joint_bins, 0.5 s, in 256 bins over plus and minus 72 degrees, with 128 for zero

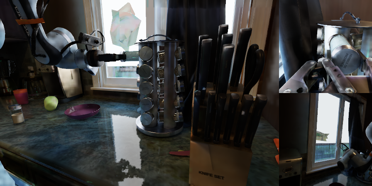R joints 28 6 -5 -140 -81 84 -32, 468 -101 292, 20 -98 0, -98 -20 -1, 45. Camera -47 -405 278, 88 42 -24, 42 -91 -4

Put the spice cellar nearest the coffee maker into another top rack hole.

127 128 128 128 127 128 128 16
